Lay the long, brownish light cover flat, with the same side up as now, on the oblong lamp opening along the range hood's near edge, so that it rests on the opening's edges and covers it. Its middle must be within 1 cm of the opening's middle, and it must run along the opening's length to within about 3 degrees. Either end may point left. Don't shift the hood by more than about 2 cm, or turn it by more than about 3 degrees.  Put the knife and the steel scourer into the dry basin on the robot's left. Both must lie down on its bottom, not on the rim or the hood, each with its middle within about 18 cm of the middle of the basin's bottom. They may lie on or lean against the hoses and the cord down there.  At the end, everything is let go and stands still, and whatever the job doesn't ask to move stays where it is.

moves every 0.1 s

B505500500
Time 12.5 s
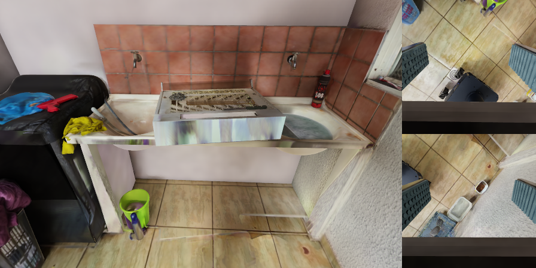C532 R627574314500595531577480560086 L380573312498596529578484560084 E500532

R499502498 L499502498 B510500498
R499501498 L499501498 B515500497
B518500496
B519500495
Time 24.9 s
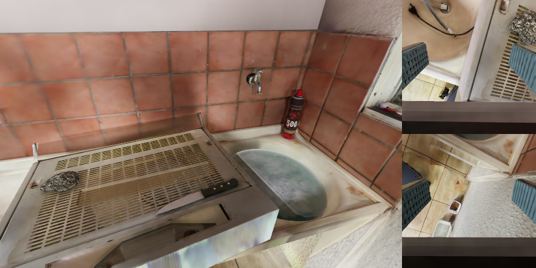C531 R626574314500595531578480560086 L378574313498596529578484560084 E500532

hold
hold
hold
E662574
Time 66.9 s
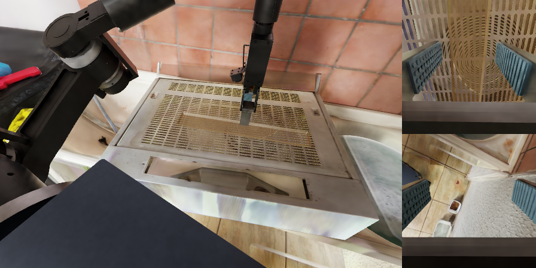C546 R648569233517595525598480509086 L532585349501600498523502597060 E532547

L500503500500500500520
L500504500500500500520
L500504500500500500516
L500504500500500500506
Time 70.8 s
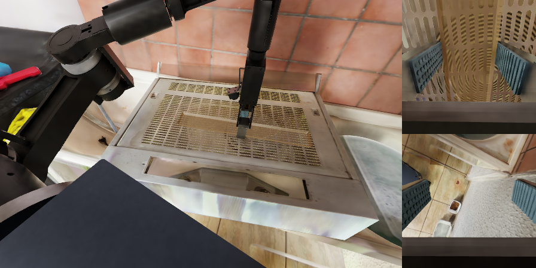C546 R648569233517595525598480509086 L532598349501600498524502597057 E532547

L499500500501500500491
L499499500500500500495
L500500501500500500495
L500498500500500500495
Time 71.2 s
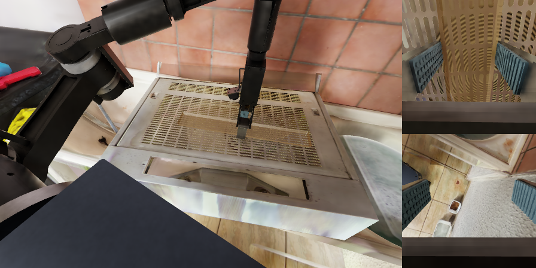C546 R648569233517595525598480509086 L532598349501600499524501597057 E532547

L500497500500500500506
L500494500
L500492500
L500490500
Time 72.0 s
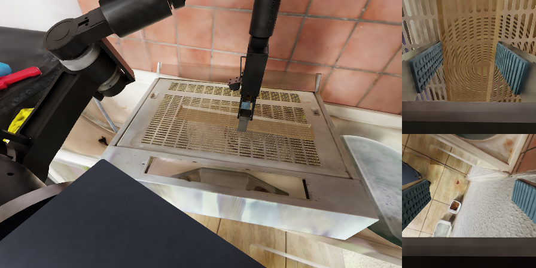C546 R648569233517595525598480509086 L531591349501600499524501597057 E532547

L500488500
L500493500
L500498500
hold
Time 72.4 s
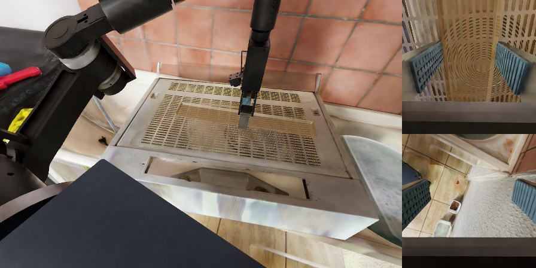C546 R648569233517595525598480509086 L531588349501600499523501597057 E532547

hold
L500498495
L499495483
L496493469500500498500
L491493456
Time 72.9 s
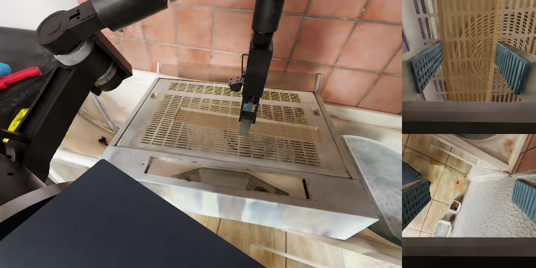C546 R648569233517595525598480509086 L530586339502600498523501597057 E532547

L484494449500499499500
L478497445
L473501447500499500500
L471504453500498501500
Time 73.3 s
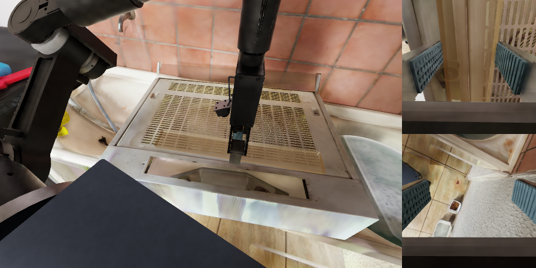C546 R648569233517595525598480509086 L520586317502600499521501598057 E532547

L474505464500499502500
L483504479
L493502492
L498500499
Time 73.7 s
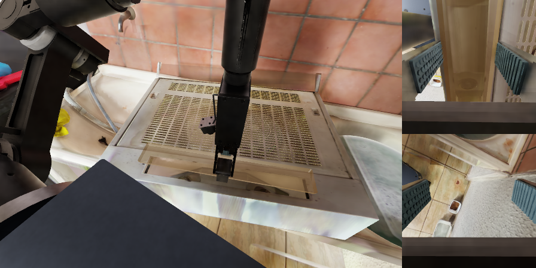C546 R648569233517595525598480509086 L514587309501600499520501598057 E532547

hold
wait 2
L501506499
L502511498
L501508499
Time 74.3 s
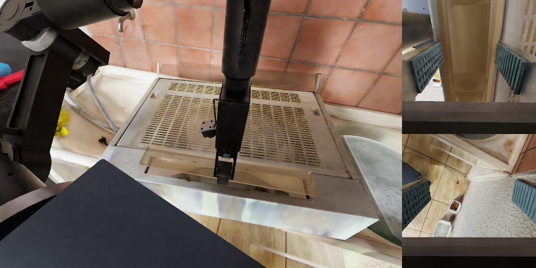C546 R648569233517595525598480509086 L515590309501600499520501598057 E532547

L500508500
L500510500
L500507500
L500505500
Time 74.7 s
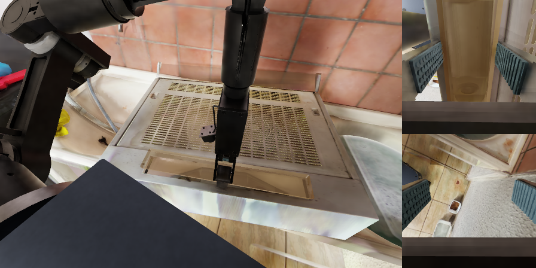C546 R648569233517595525598480509086 L515593309501600499520501598057 E532547

L501505500
L500505500
L500505500
L500503500500499500523
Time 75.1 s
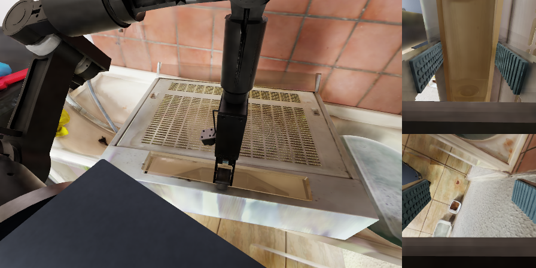C546 R648569233517595525598480509086 L515595309501600499520501598058 E532547

L500501500500499500523
L500500500500500500520
L500500500500500500508
hold
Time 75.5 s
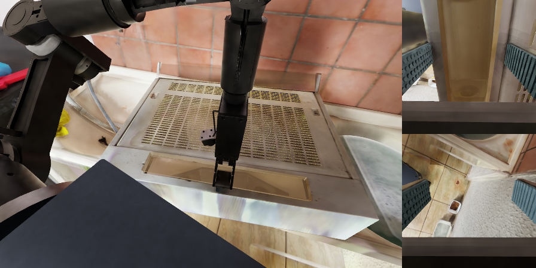C546 R648569233517595525598480509086 L515595309501600499520501598078 E532547

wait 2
L500495500
L500490500
L500488500
L500488501
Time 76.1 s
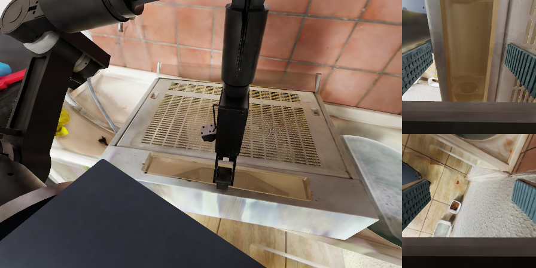C546 R648569233517595525598480509086 L515591309501600498519501598078 E532547

L500488500
L500488500
L500493500
hold
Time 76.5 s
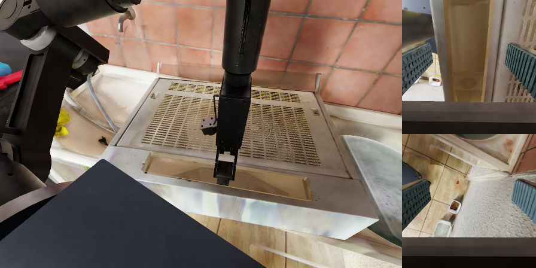C546 R648569233517595525598480509086 L515588309501600499519501598078 E532547

hold
hold
L495496506
L481484520
L462470535501499501500
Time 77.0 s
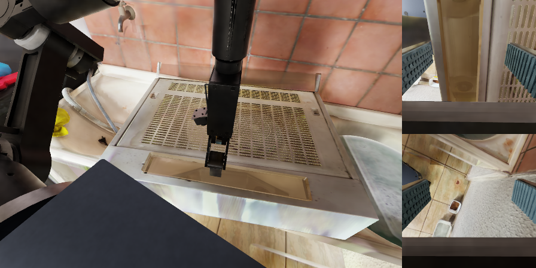C546 R648569233517595525598480509086 L509583315500600499520501598078 E532547

L446462543
L435460542
L430462536
L433468526
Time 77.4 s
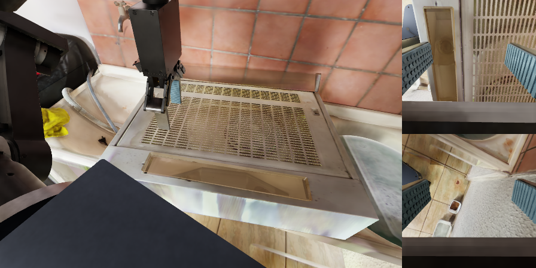C546 R648569233517595525598480509086 L482567331499600500519500598078 E532547

L446477516499500498500
L467487508
L487496503
L498499500
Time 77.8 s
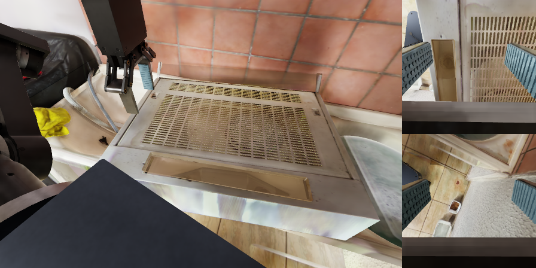C546 R648569233517595525598480509086 L470562334501600499519501598078 E532547

hold
hold
hold
hold
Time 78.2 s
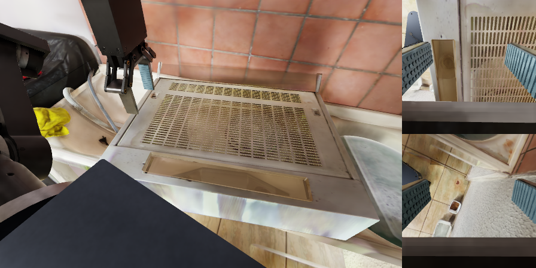C546 R648569233517595525598480509086 L470562334501600499519501598078 E532547

hold
hold
hold
hold
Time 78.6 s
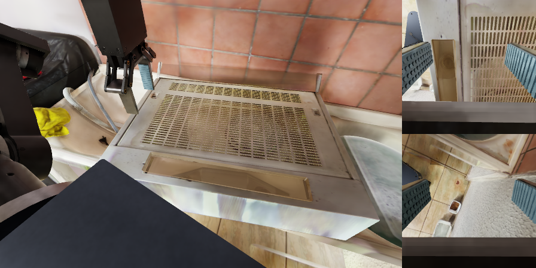C546 R648569233517595525598480509086 L470562334501600499519501598078 E532547

hold
hold
hold
hold
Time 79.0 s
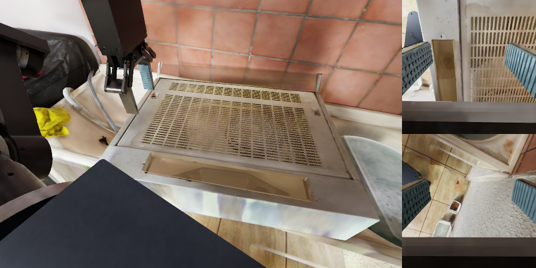C546 R648569233517595525598480509086 L470562334501600499519501598078 E532547

done
